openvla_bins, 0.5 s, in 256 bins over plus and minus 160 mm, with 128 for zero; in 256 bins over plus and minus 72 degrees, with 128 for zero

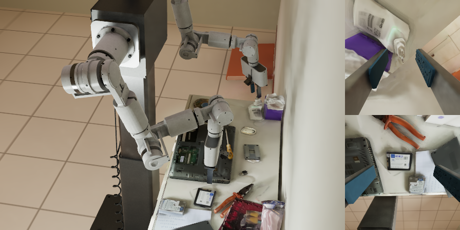R 149 214 1924, 0 81 58, -22 57 -79, 94. L 412 -110 2507, 17 74 65, -50 -51 70, 42. Base. Camera 1453, 0 -82 -58

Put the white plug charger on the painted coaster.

128 128 128 128 128 128 255 132 143 140 128 126 126 101 128 128 128
